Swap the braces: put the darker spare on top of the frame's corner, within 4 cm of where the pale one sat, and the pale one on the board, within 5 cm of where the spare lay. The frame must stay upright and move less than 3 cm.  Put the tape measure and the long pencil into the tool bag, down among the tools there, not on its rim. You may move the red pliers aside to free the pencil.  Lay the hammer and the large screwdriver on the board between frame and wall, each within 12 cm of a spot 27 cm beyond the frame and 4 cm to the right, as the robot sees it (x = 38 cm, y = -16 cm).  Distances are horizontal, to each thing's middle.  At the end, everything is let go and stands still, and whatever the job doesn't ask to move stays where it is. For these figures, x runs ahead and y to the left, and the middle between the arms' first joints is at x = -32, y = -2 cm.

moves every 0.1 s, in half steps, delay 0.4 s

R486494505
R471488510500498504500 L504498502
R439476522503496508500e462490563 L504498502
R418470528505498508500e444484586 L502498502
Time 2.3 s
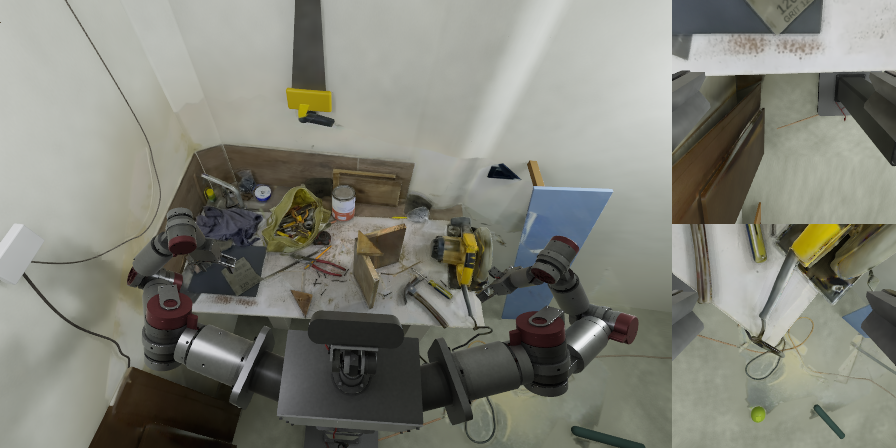C557 R623789369500595530580482557082e667746330 L393788385502600502600499491082e352743361

R393462542507494508500 L502498502
R377462547505492510500 L504498502
R369464547505492512500
R369466545505492512500e398482565
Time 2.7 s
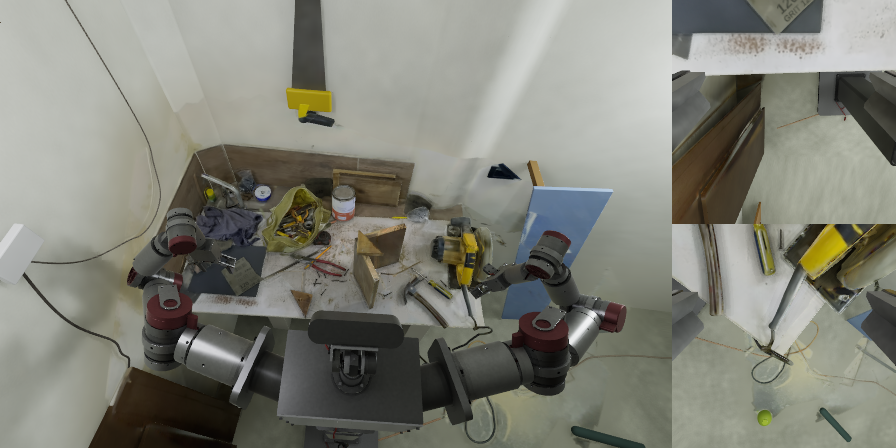C557 R616786372498595531581484556082e661745339 L393789385502600501600499491082e352743361

R369468543505492512500e389496548
R371468541505494512500
R368472537503496512500
R368472537503496510500
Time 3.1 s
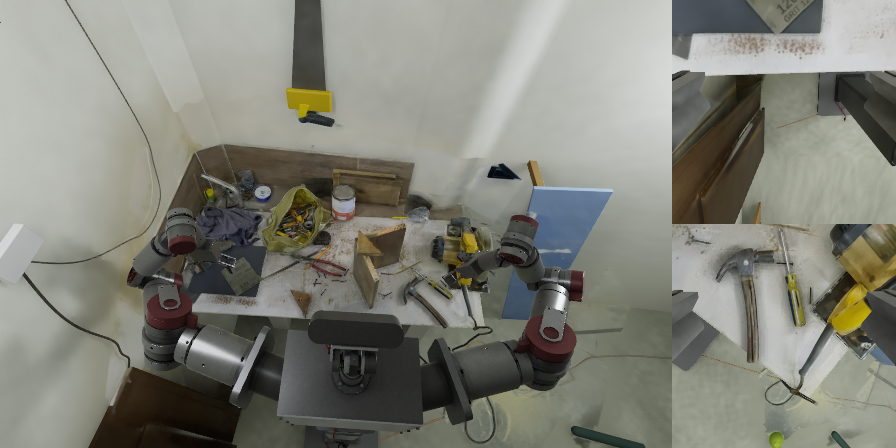C557 R591779381491594533581488558082e640743357 L393788385502600502600499491082e352743361

R368472535503496508500
R368472535501496508500
R366472534501496510500
R364474532503498514500
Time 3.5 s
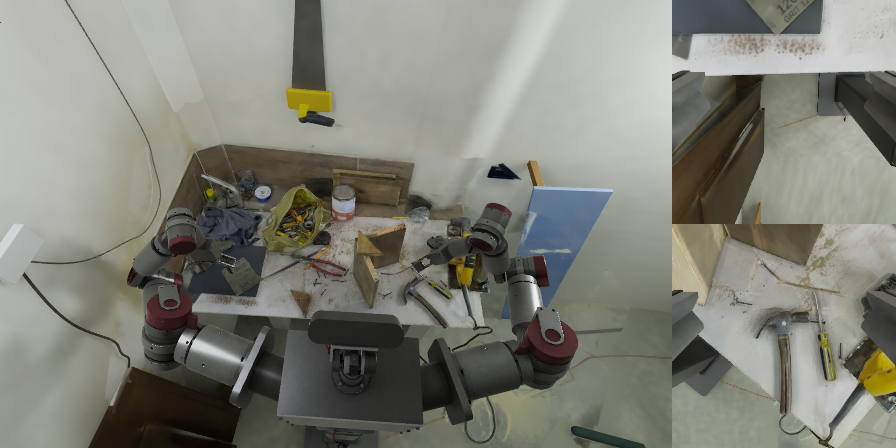C557 R565773391481591536579493560082e616744363 L393788385502600502600499491082e352743361

R382478528503496512500
R397482523501496510500
R425488513501498508500
R446492504
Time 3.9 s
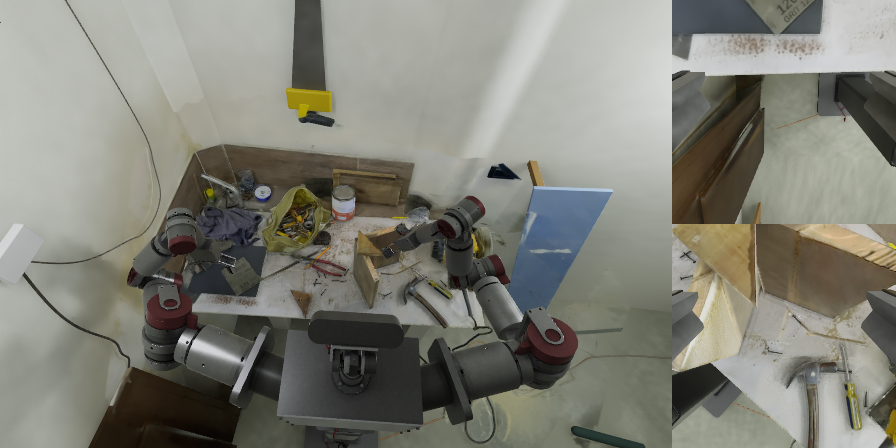C557 R539768401475589538578496562082e587745358 L393788385502600502600499491082e352743361

R474496502e453488465
R483500491
hold
hold
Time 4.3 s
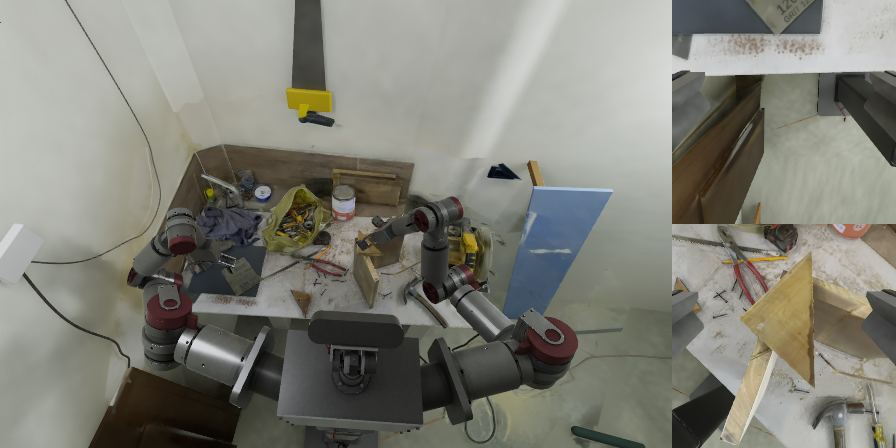C557 R522764406469587539577499564082e567743348 L393788385502600502600499491082e352743361

hold
hold
hold
R498510500
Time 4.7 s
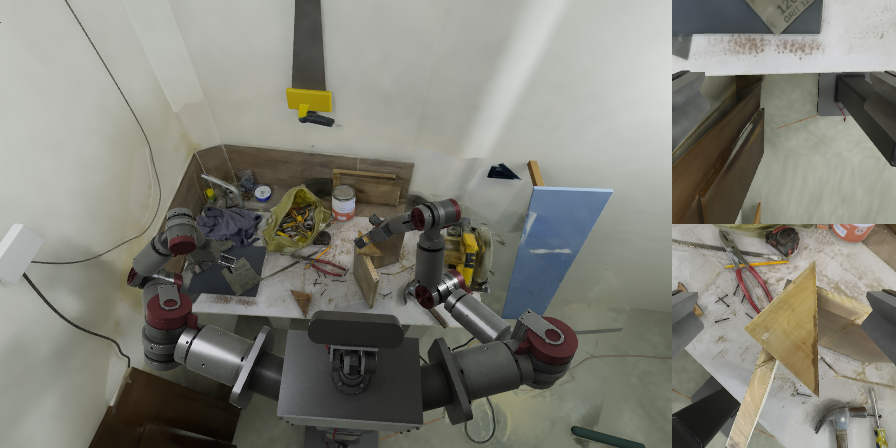C557 R520764406469587538577500563082e562741344 L393788385502600502600499491082e352743361

R498520500
R498540498
R496554500e534542502
R496564498e544548505
R506568504500498498500
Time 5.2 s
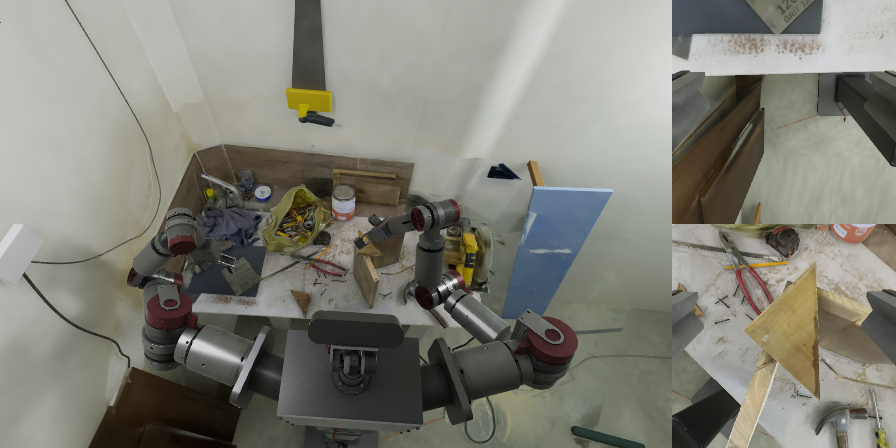C557 R519765407469587538577500563082e562743344 L393788385502600502600499491082e352743361

R502560502
R502550498
R502536498e532524506
R500528498e535518514
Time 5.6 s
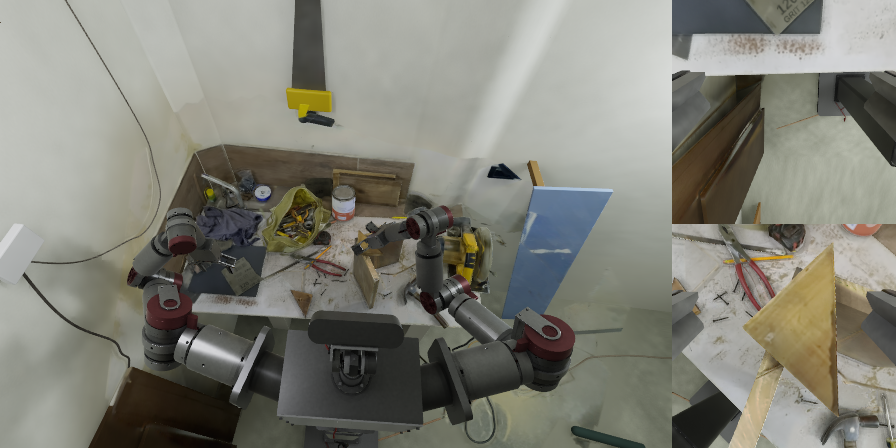C557 R518776406468587538577500564082e567750343 L393788385502600502600499491082e352743361

R506518504
R502512502
R500506500500500500470
R500502500500498500470e508500505
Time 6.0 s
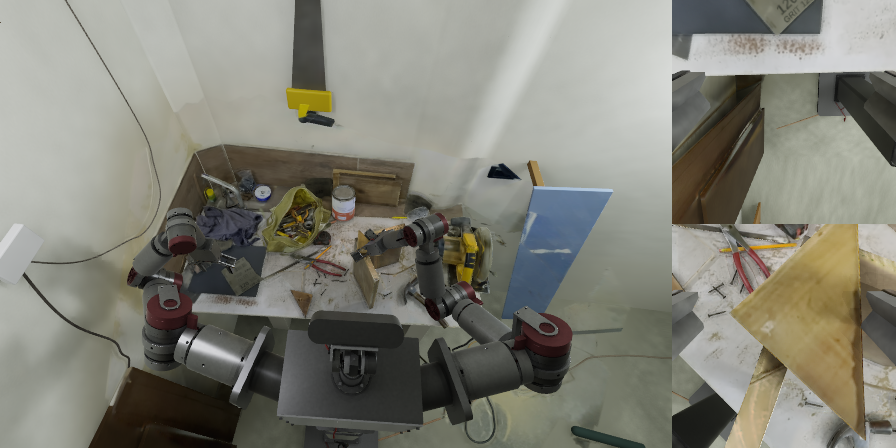C557 R518785406468587538577500564082e571757341 L393788385502600502600499491082e352743361

R500500500500500500481e509500507
R502500502500500500486
R502500502500500500486
R500500500500500500486
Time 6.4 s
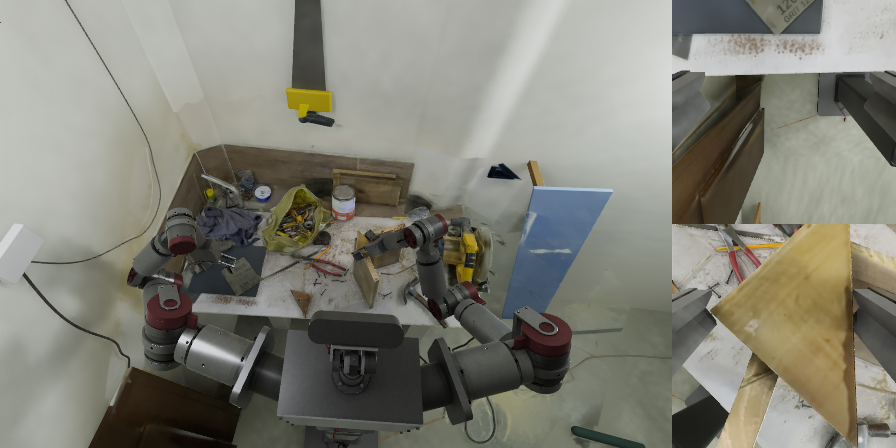C557 R518787406468587538576500565070e573758342 L393788385502600502600499491082e352743361

R500496500
R500492500
R498482498
R494474498
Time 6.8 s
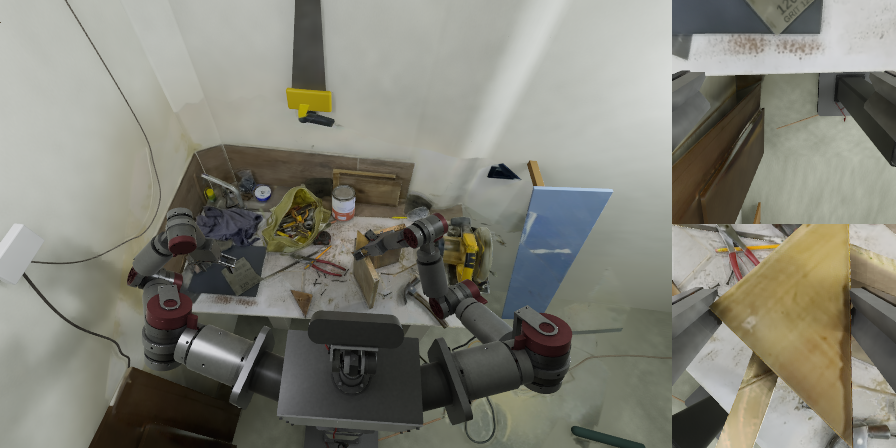C557 R518787407468587538576500565067e574758343 L393788385502600502600499491082e352743361

R492470497e504478524
R490466495e504476524
R494472500
R492480499
R496492498
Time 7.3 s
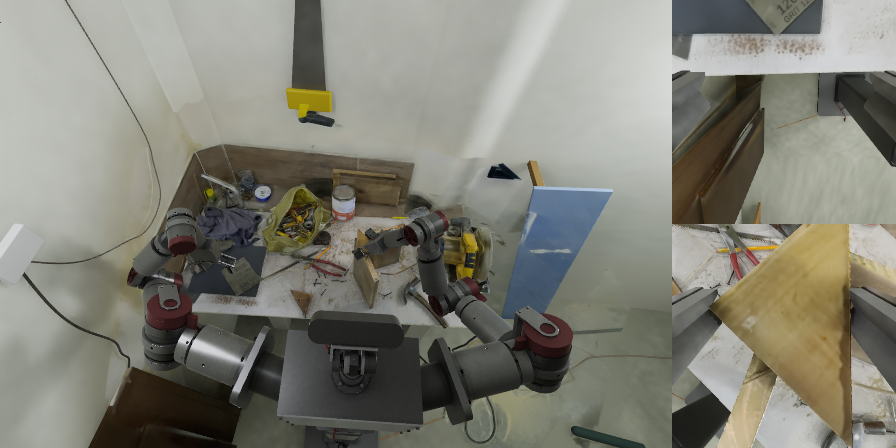C557 R517783406468587538576500565067e574756344 L393788385502600502600499491082e352743361

hold
hold
hold
R489496491
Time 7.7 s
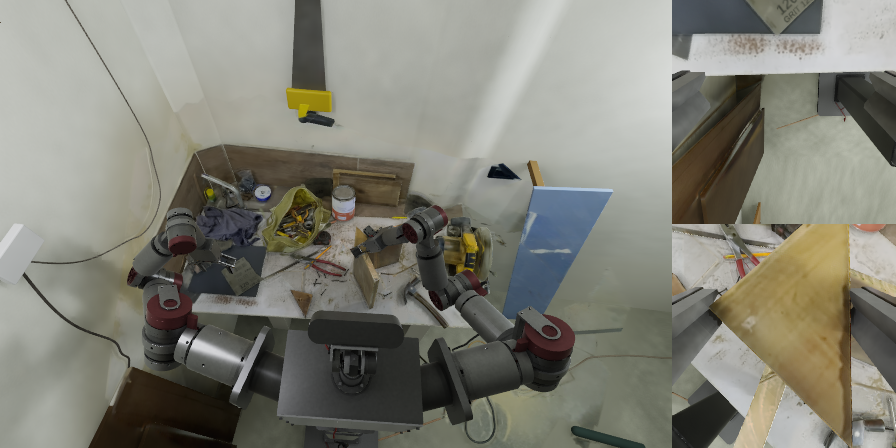C557 R516779405468587538576500565067e573752347 L393788385502600502600499491082e352743361

R479494481
R457498463500502500490
R444504446
R435526430e478516469
R433548425500500500490e485528463
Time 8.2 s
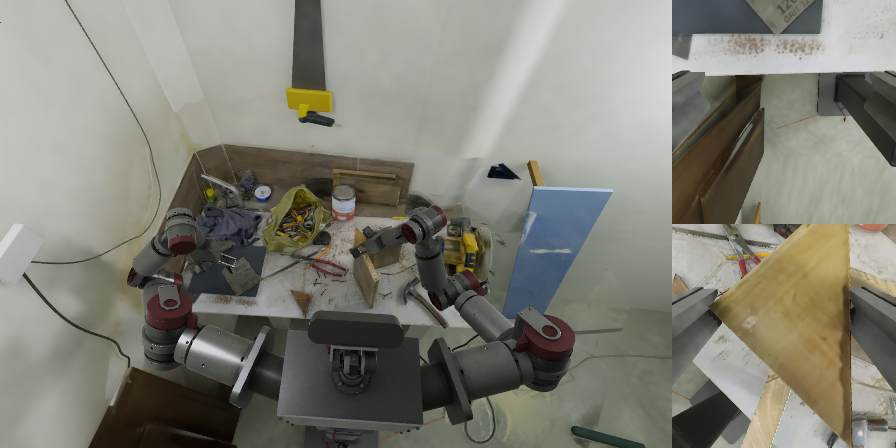C557 R515778404468587538576500564067e572752346 L393788385502600502600499491082e352743361

R447576434
R460596441500500500490
R472612450
R479620459498502500490e538552471
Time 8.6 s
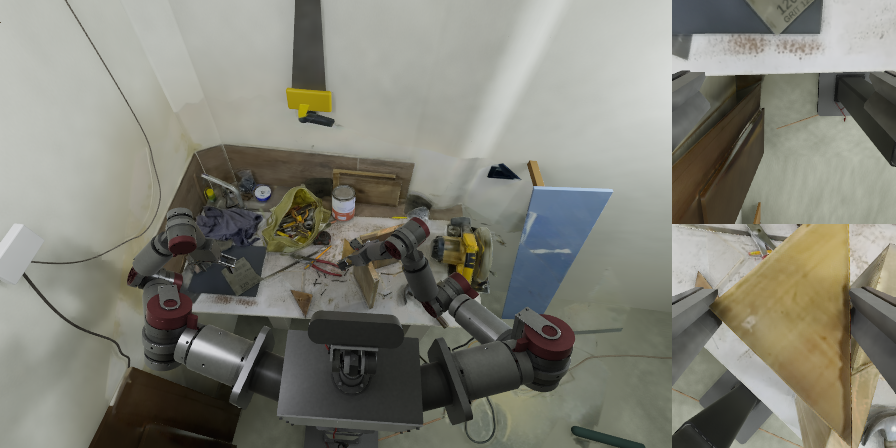C557 R503782393469587538578500562067e567754341 L393788385502600502600499491082e352743361

R488626469e547544485
R497626482
R499628484498502498490
R499628484
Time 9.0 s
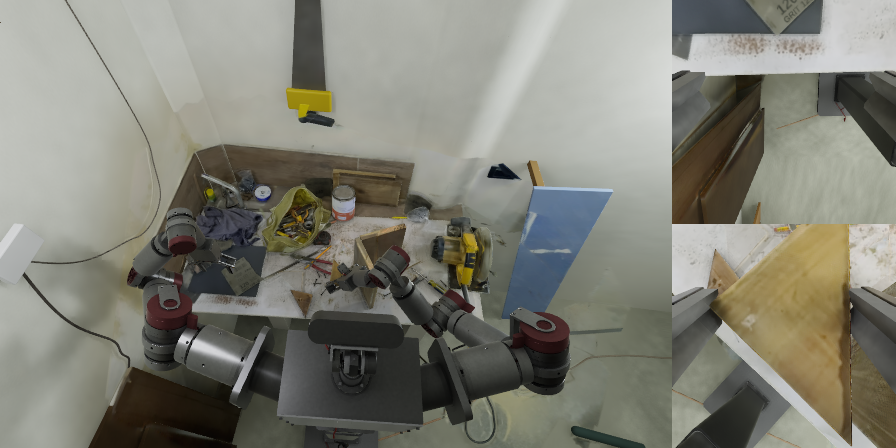C557 R494802381469586539579500562067e568765329 L393788385502600502600499491082e352743361

R499622488500502498490e527520490
R501618490e522514498
R504598500500500498490
R502582498
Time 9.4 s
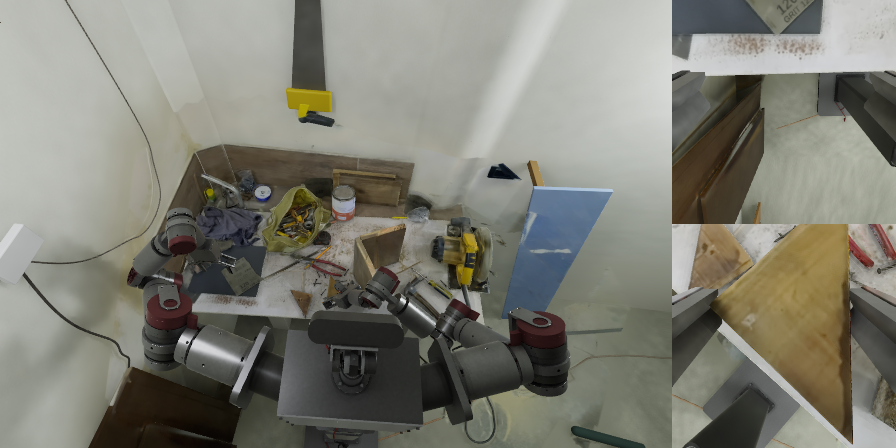C557 R492828377469586539579501561067e576773324 L393788385502600502600499491082e352743361

R500556496
R500536498
R500522498
R498510498e505498512
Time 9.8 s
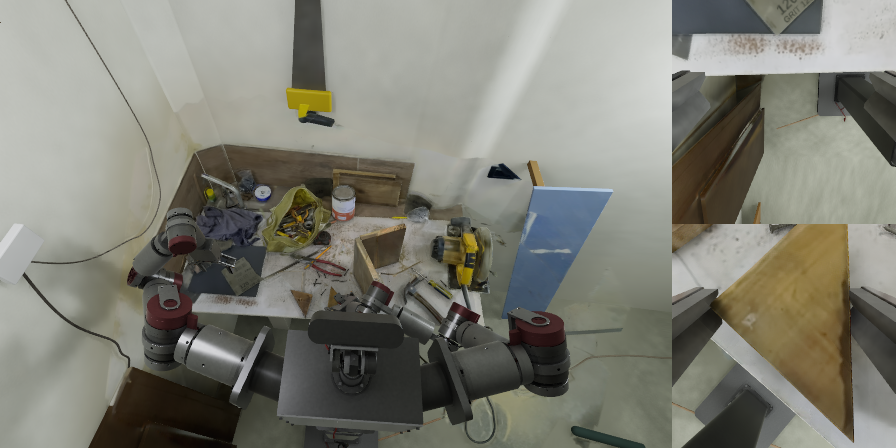C557 R492851377471587540580500560067e579776322 L393788385502600502600499491082e352743361

R498504500500502502515e505498514
R500498504502500500515
R502500500500500500511
hold
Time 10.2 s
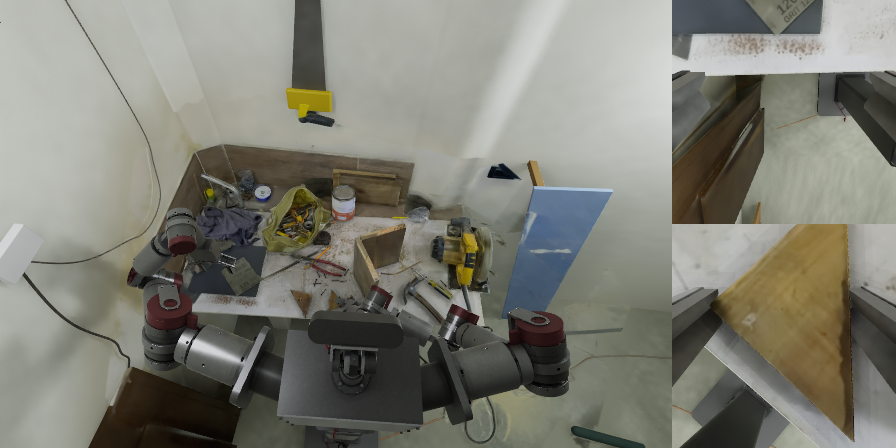C557 R492858376471587539580500560067e579776321 L393788385502600502600499491082e352743361

hold
hold
hold
hold
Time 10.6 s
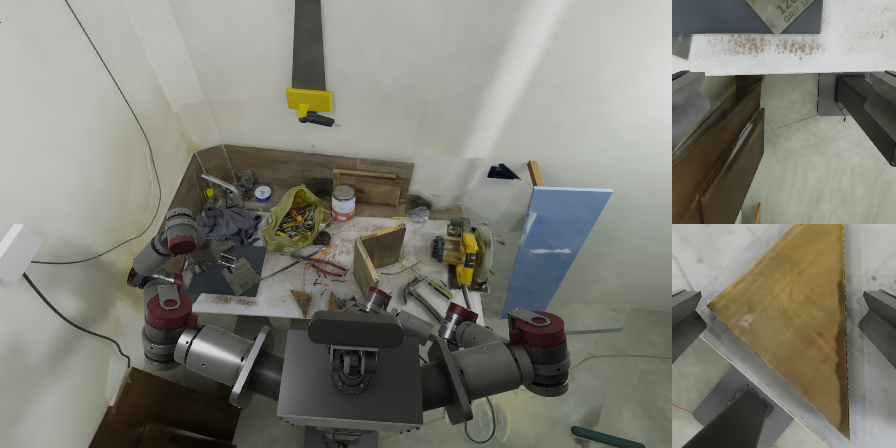C557 R492859376471587540580500559080e579776322 L393788385502600502600499491082e352743361

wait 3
R500490498
R500480498
R505468482500498498500
R512456465498498496500
R530454444496498494495
R547454429495496492495e532514500
R573462433495496492494e551516506
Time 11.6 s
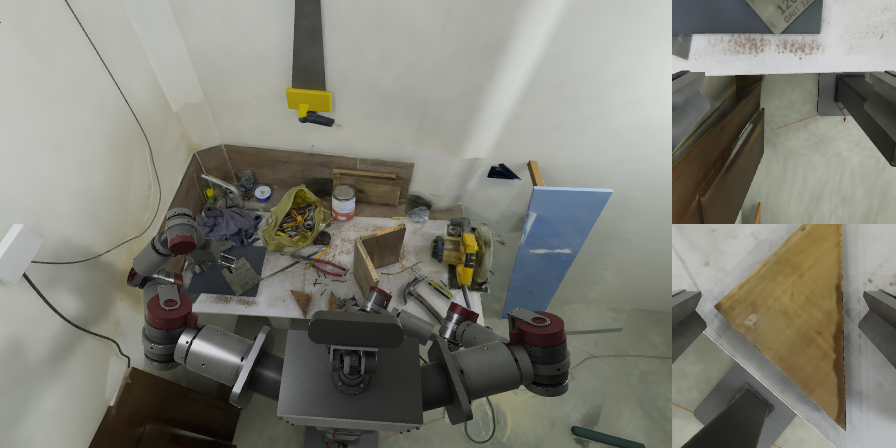C557 R492856375471587539580500560080e580776322 L393788385502600502600499491082e352743361

R592466443495494490500
R612474462493494490500
R621478477493496490500
R628482497493498490495
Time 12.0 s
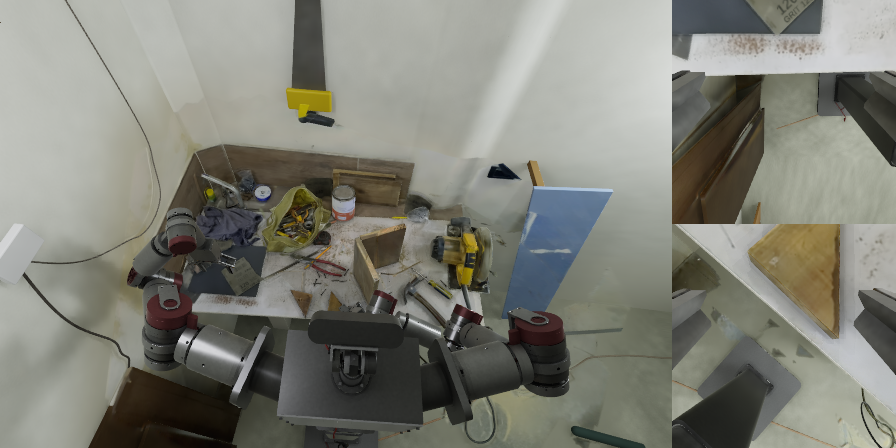C557 R500845362473589536579498561076e586779321 L393788385502600502600499491082e352743361

R629484505493496490495
R630488517495496488494
R630490525495496488500
R629490535493496490500
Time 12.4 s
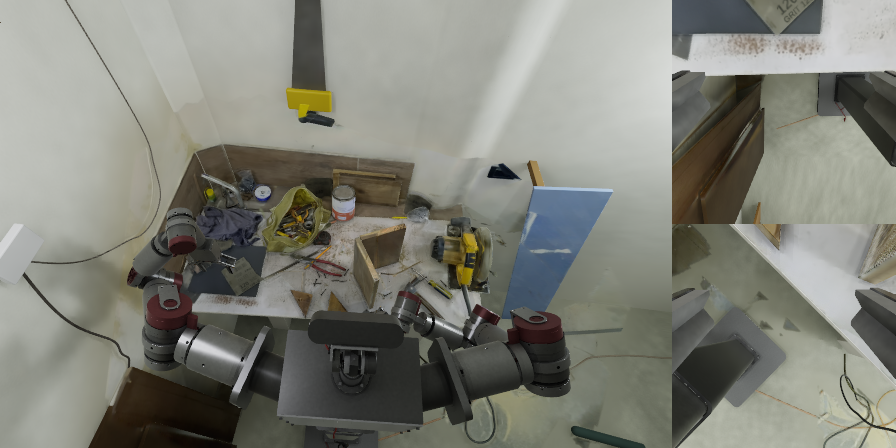C557 R522839355478592531576496565073e600781323 L393788385502600502600499491082e352743361

R627492541493498490500
R626494547495498490500
R622494554493496490500
R619496562493498490500
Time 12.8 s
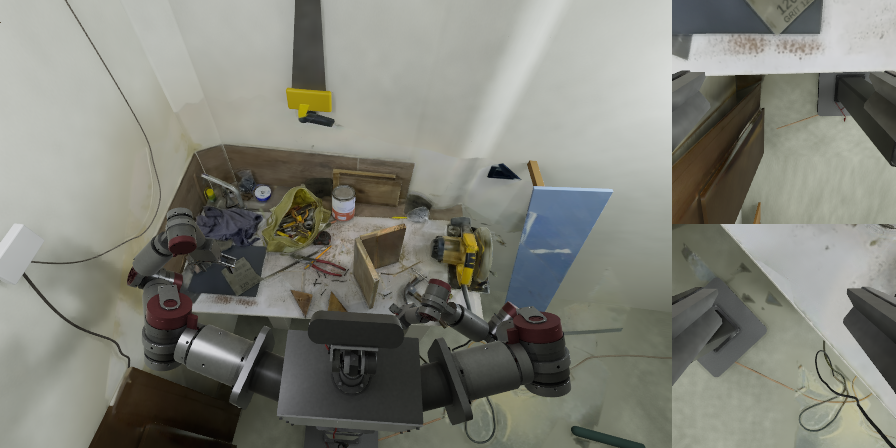C557 R549836358483595526572494569067e619780326 L393788385502600502600499491082e352743361

R615496568495498490500
R608500577495498490500
R600502585495500490500
R580502581495500492500
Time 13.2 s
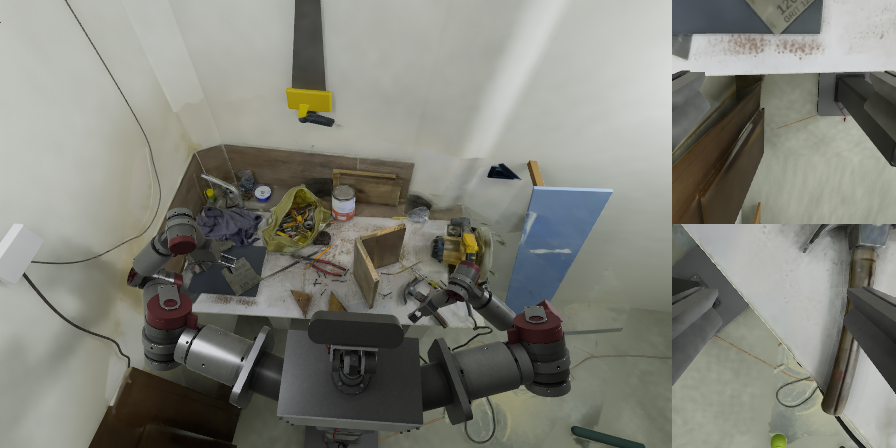C557 R574834367489597520568493573067e638773329 L393788385502600502600499491082e352743361

R565502574495498492500
R542500555498498494500
R525500538
R511500519
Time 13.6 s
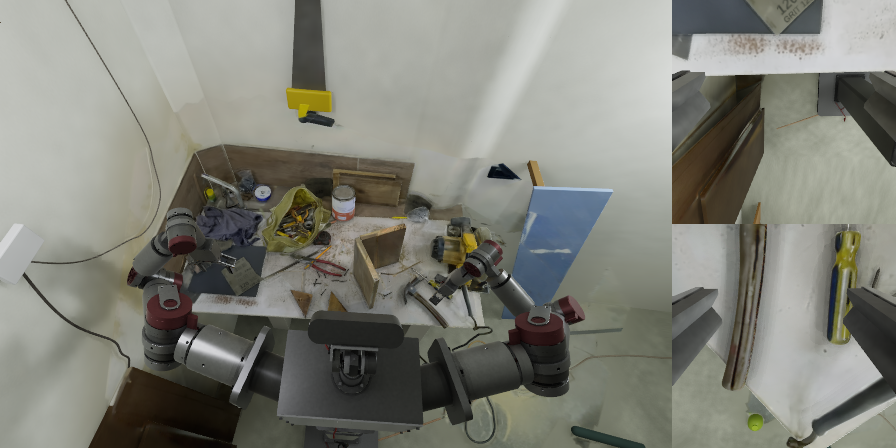C557 R595835383495599516566492575067e648766332 L393788385502600502600499491082e352743361

R502500506
hold
hold
R502510500500500498485
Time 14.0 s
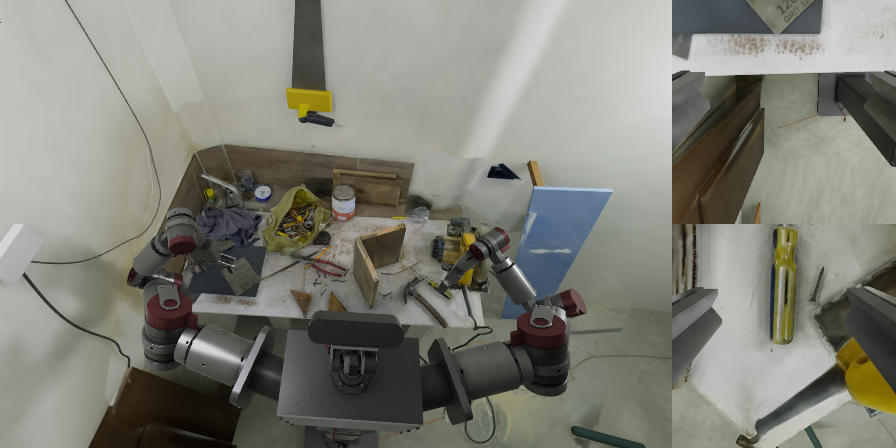C557 R603835393498599514564491576067e648762337 L393788385502600502600499491082e352743361

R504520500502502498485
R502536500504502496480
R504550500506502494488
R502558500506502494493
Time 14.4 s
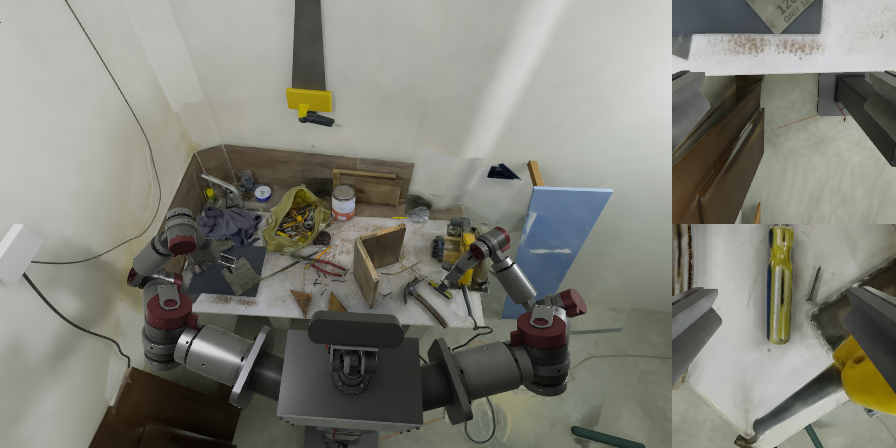C557 R604835394498599514565491576064e648762337 L393788385502600502600499491082e352743361

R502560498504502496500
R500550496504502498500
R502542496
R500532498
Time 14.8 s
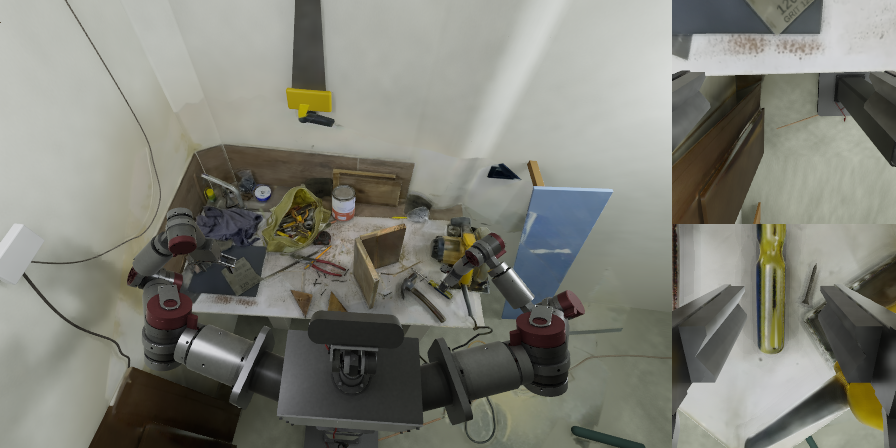C557 R605843395502598518565485574042e647764334 L393788385502600502600499491082e352743361

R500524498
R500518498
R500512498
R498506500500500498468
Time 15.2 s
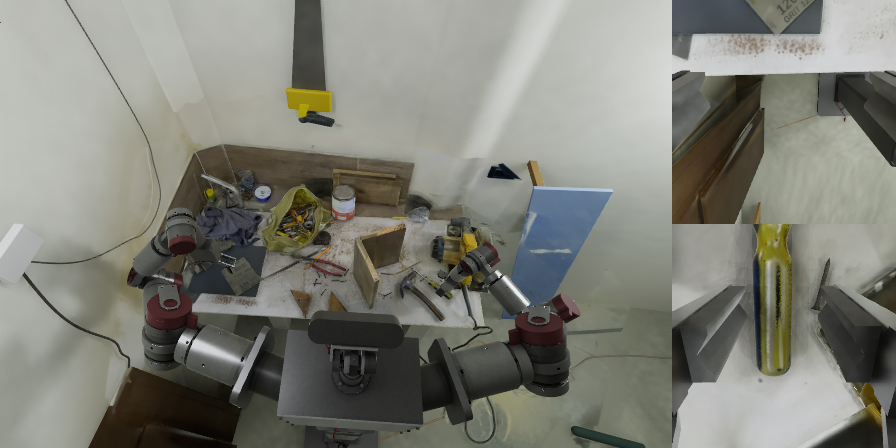C557 R605853395504598520566483573041e646767331 L393788385502600502600499491082e352743361

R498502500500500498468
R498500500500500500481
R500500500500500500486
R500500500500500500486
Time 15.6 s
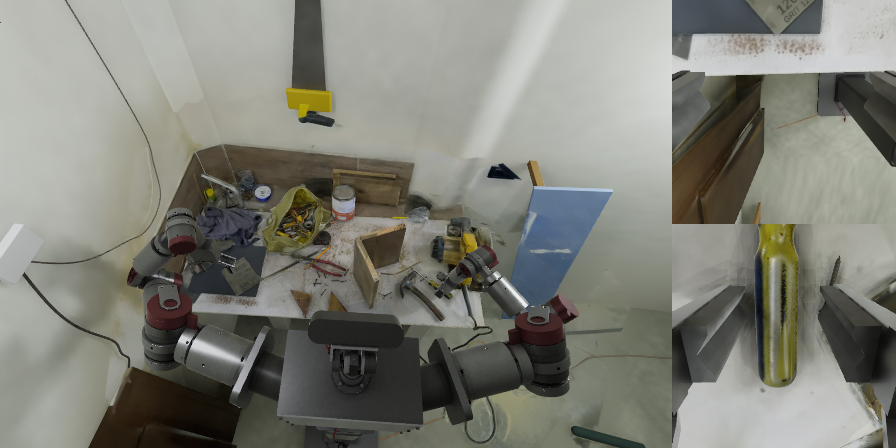C557 R605856394504598520566483573035e646768330 L393788385502600502600499491082e352743361

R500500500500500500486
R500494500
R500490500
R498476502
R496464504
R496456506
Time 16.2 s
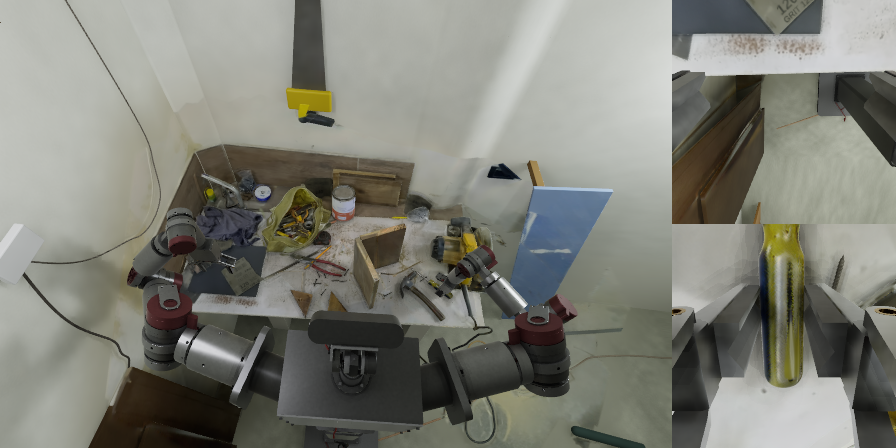C557 R605857394505598519566482573024e645768331 L393788385502600502600499491082e352743361

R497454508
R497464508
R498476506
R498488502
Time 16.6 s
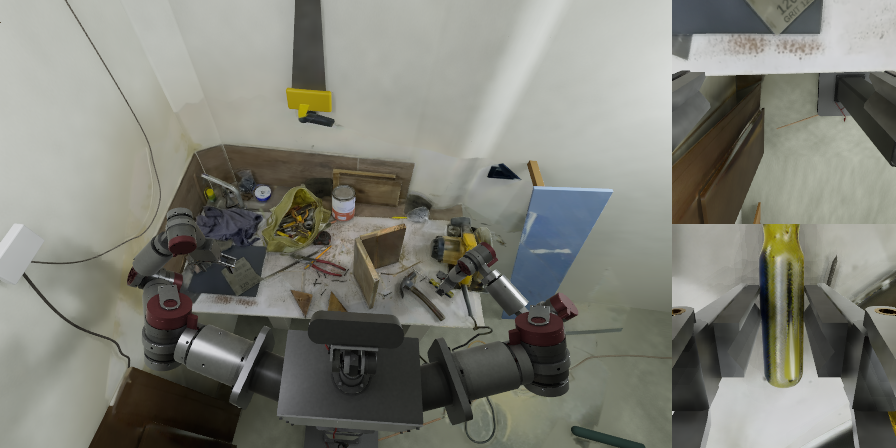C557 R605852394505598519566483573024e645767332 L393788385502600502600499491082e352743361

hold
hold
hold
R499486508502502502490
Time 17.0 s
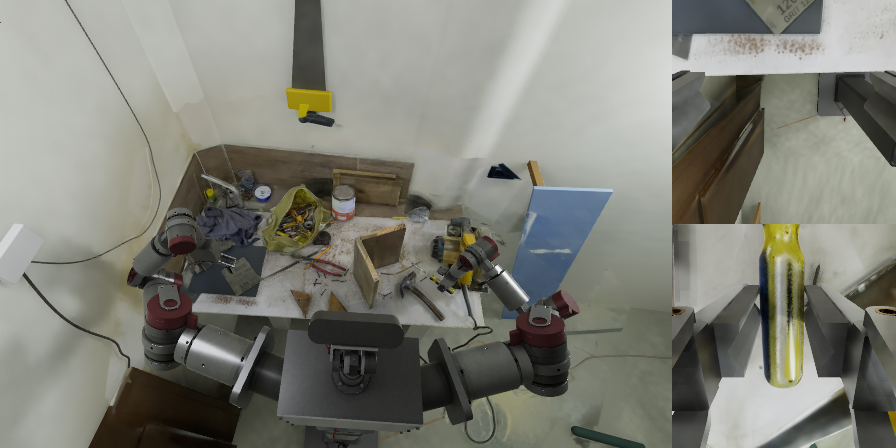C557 R604845395505598519566482573024e645766335 L393788385502600502600499491082e352743361

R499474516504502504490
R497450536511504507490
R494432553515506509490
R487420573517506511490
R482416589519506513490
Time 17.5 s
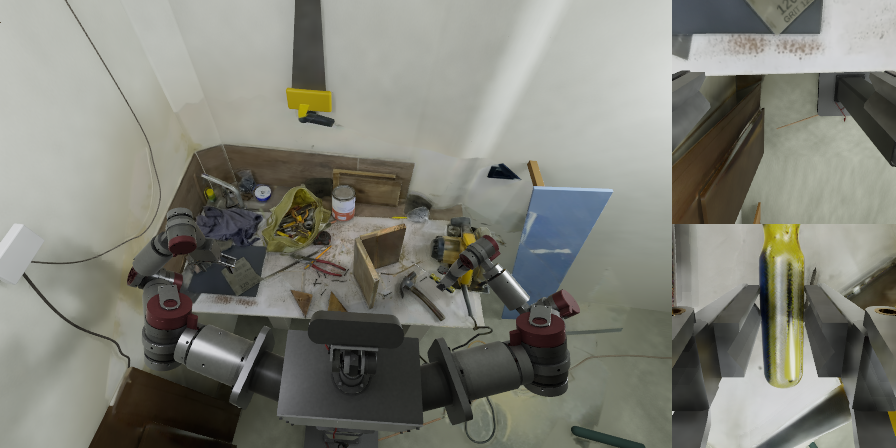C557 R604843396504598520566482573024e646765335 L393788385502600502600499491082e352743361

R471430604521508513490
R466446611521508513490
R456472613521506515490
R452492618521508515490
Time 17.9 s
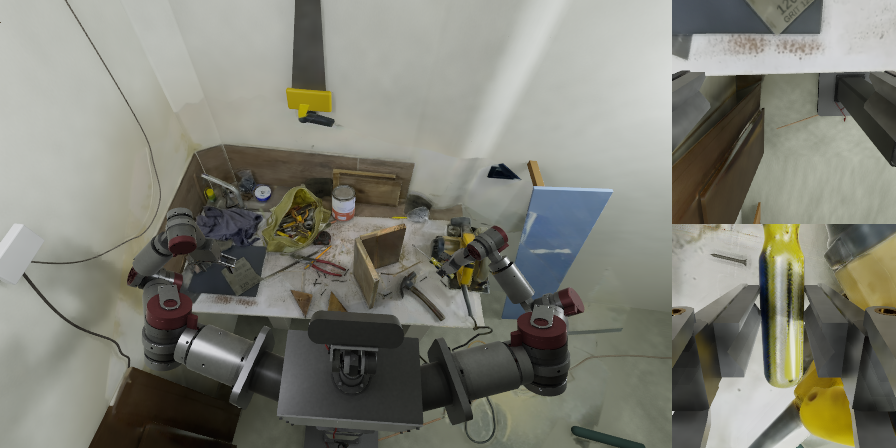C557 R601829408498595530571480568024e646762339 L393788385502600502600499491082e352743361

R452520610519508515490
R449542604519506513490
R450568590519506513490
R453584577519506513490
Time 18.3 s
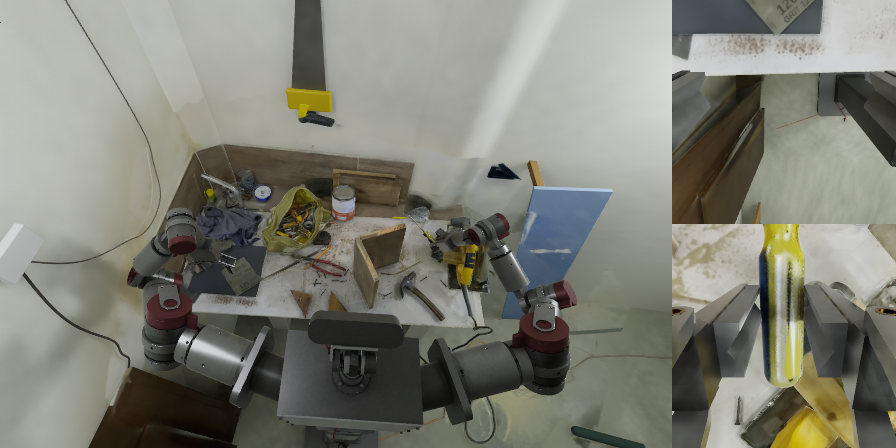C557 R594819433491589546577477560024e641760345 L393788385502600502600499491082e352743361

R464590555515506511490
R467586540513504511490
R476574528509504507490
R483560515504504506490e448508500
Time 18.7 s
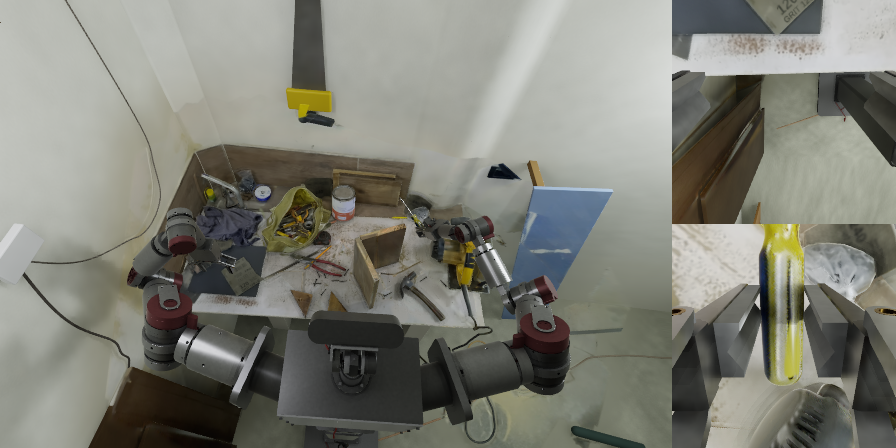C557 R585829455485579560583477551024e630763347 L393788385502600502600499491082e352743361

R486544507
R490536501
R494526502
R496520498
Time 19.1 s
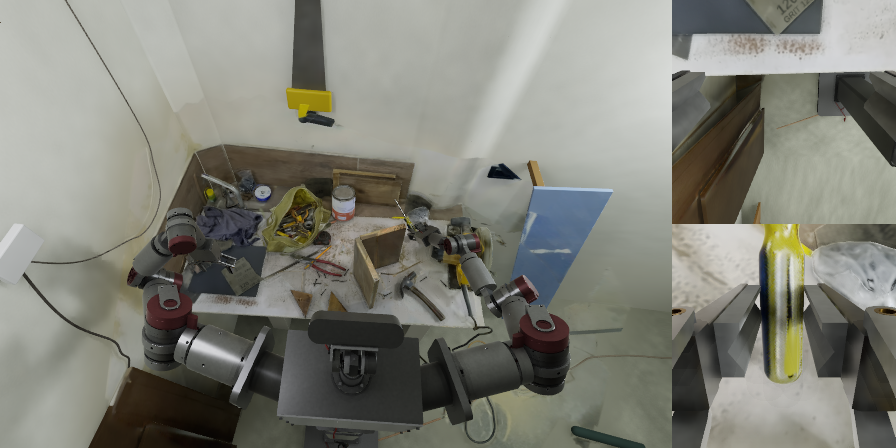C557 R581847463483573566585477547024e619767346 L393788385502600502600499491082e352743361

R498518496
R498514496
R498508498500500500514
R500502498500500500510
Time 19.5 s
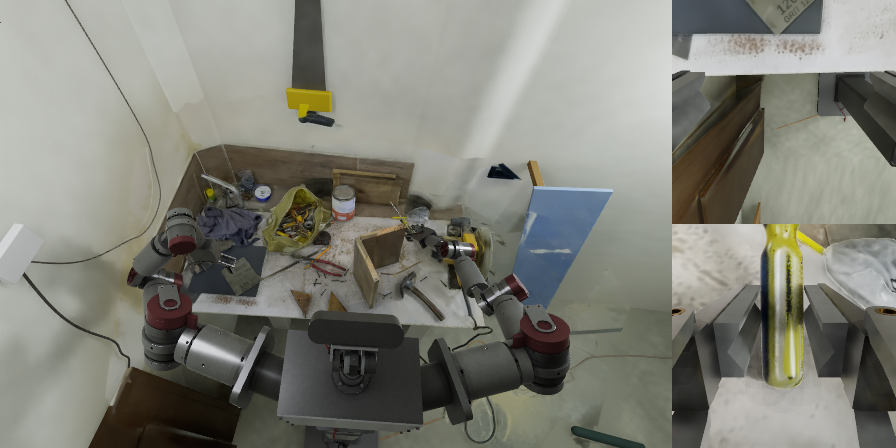C557 R579852465482571568585477547024e613767347 L393788385502600502600499491082e352743361

R500500498500500500507
hold
hold
hold
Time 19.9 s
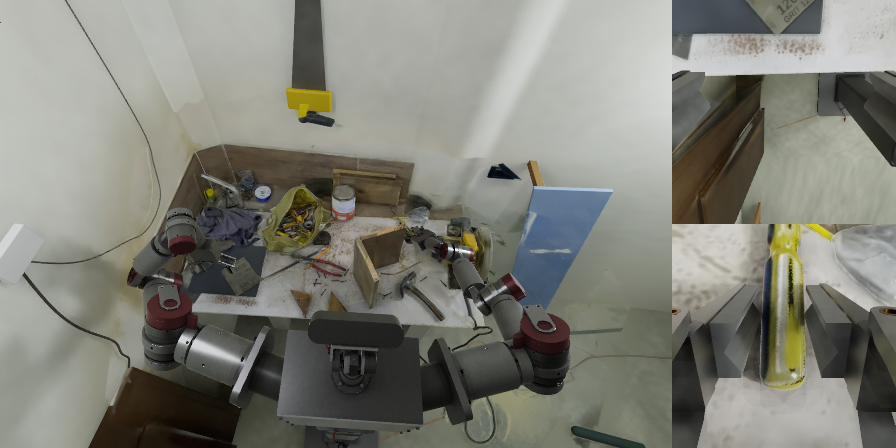C557 R579855464482572567586478546030e611766348 L393788385502600502600499491082e352743361

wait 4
R502490498
R504480496
R511460489
R515444481
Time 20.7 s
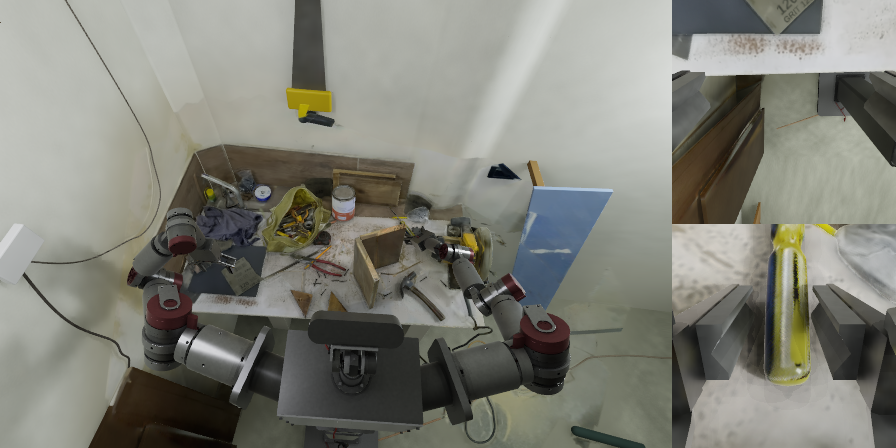C557 R579856464482572567586478546033e611767347 L393788385502600502600499491082e352743361

R523440456500496498512
R524440436498494502512
R526456408496494504516
R518468388497494508510
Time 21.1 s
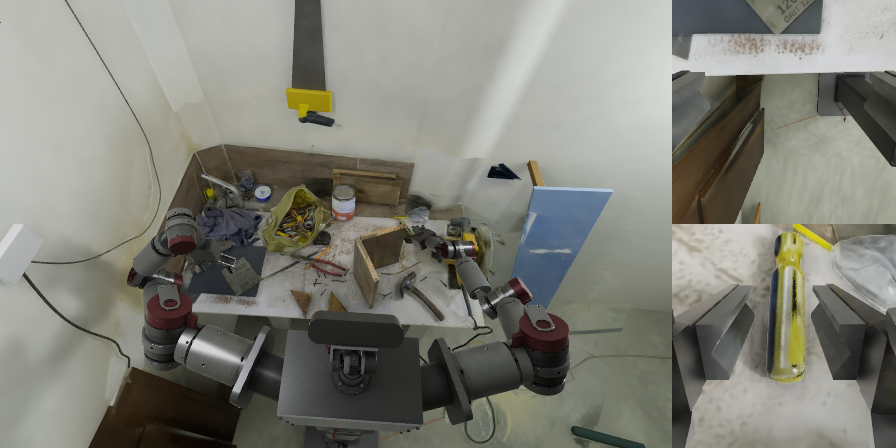C557 R578849462482572567586479547033e618768344 L393788385502600502600499491082e352743361

R517484374497492508514
R517490368497492508510
R515496365497492508513
R515498365495490510508
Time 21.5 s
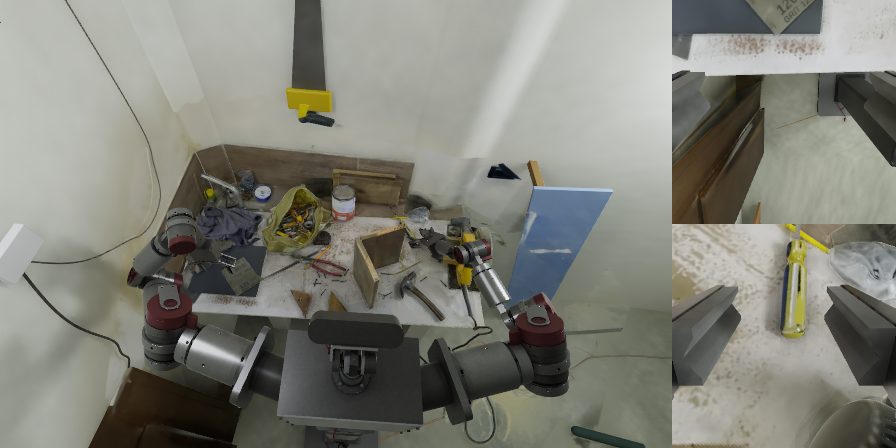C557 R580836447476572565585483550050e634772333 L393788385502600502600499491082e352743361

R515502365495490510505
R515508365495492508500
R512516381495492508500
R511518397497494508500
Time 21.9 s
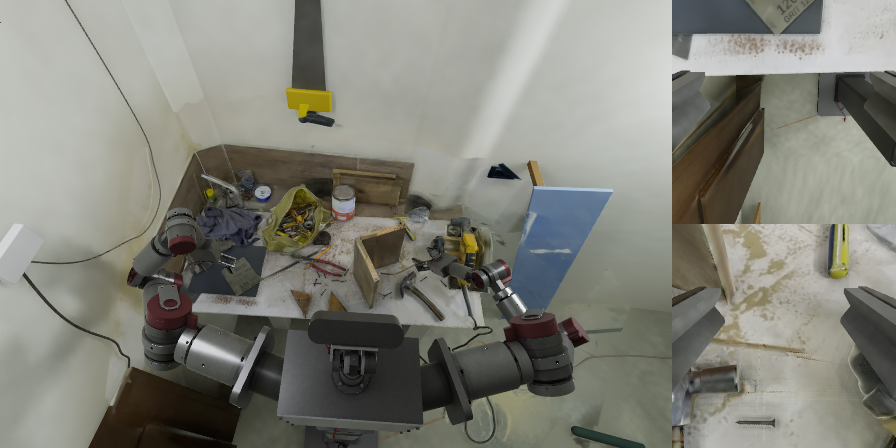C557 R582833420466571562582490556066e650772314 L393788385502600502600499491082e352743361

R509516427496496504500
R507518451
R503508480
R502504494
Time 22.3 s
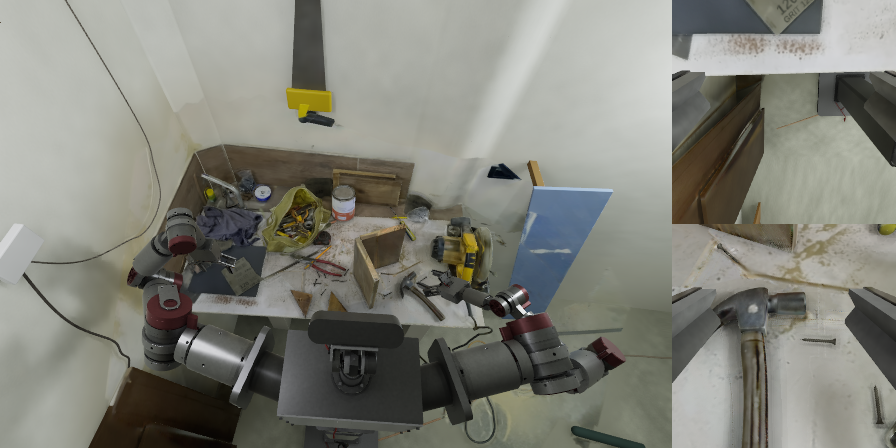C557 R583833395457569558579498561069e663764296 L393788385502600502600499491082e352743361

hold
hold
R498510500500498502493
R496520502500498502493
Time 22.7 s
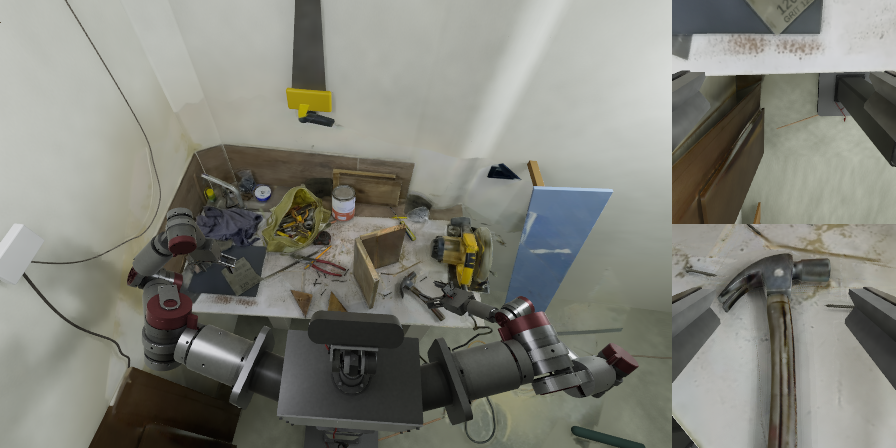C557 R584835386455569556578500563069e667761290 L393788385502600502600499491082e352743361

R498538504500498500490
R496550504500498500494
R494556504500498502500
R494556504
R496546504
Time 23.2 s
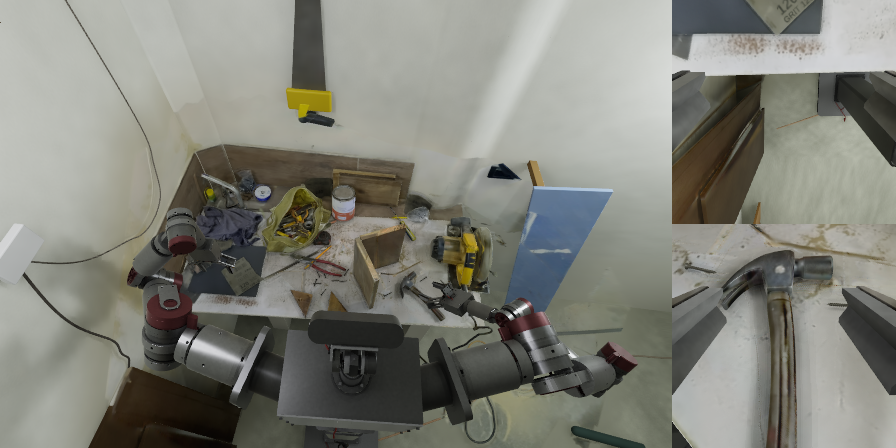C557 R584839386454569556577499564062e667761291 L393788385502600502600499491082e352743361

R496538502
R496528500
R498522502
R498516502
